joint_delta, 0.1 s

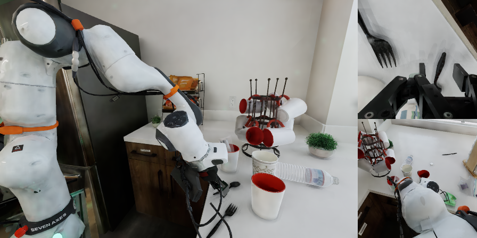R joints 1 11 -26 -137 71 168 -83, 499 -278 22, 46 -8 -88, 15 99 -1, 44. Camera 130 -565 426, 56 79 -27, 81 -59 -5

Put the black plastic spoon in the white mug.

R502485504485531502470501
